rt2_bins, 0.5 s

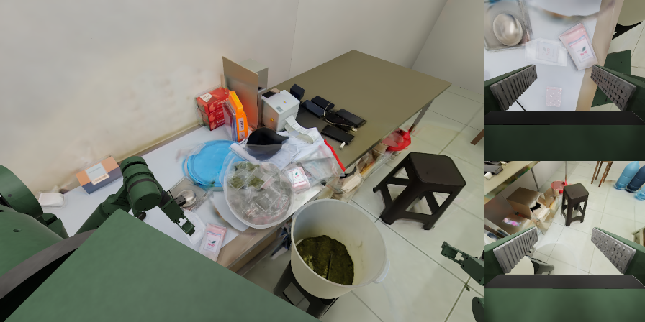R 666 -432 141, 74 -2 -67, -3 -100 0, 85. L 335 400 162, 14 -4 -99, -26 -96 0, 85. Base. Head 26 48. Camera 104 27 887, 59 34 -73, 47 -88 -3

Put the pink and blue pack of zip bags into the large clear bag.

0 128 128 128 128 128 128 0 128 128 128 128 128 128 0 143 129 125 128 128
